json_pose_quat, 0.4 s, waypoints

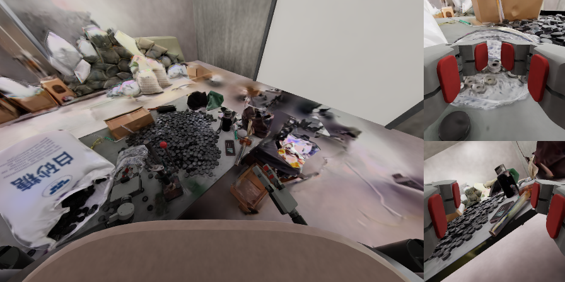R 456 -307 132, 92 39 10, 38 -76 -53, 106. L 490 601 65, 84 48 -25, 48 -87 -4, 21. Base. Camera 76 1 823, 66 1 -75, 0 -100 -1
{"right": {"position": [0.456, -0.307, 0.132], "rotation": [0.343, -0.670, 0.053, -0.656], "gripper": 0.106}, "left": {"position": [0.490, 0.601, 0.065], "rotation": [0.167, -0.769, -0.188, -0.588], "gripper": 0.021}, "base": [0.000, 0.000, 0.000]}

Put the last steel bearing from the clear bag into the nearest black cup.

{"left": {"position": [0.391, 0.483, 0.041], "rotation": [0.116, -0.825, -0.096, -0.545]}, "base": [0.000, 0.000, -0.001]}
